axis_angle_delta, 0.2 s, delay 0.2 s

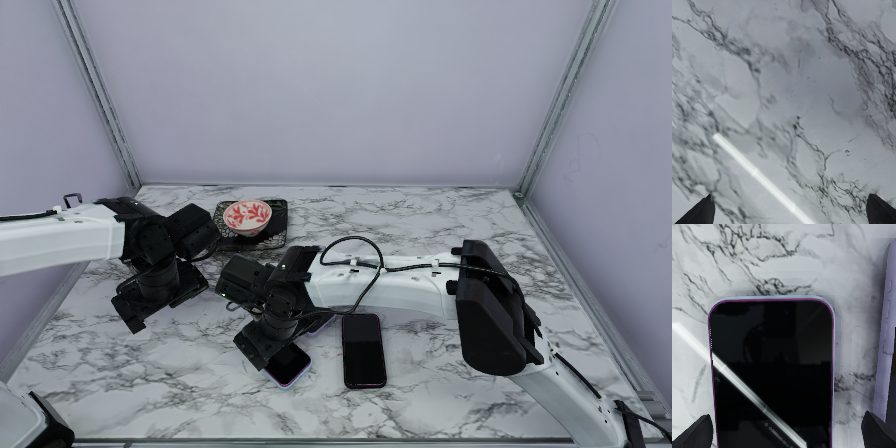R 205 105 36, 25 22 -94, 73 -69 4, 85. L 238 298 89, 23 25 -94, 72 -69 -1, 89. Camera -180 -1 645, 76 -1 -65, 0 -100 1

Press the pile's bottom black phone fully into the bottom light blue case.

right position: -0.9 -0.2 3.7; rotation: 0.56 -0.22 0.79 0.7; gripper: 8.6
left gripper: 9.0
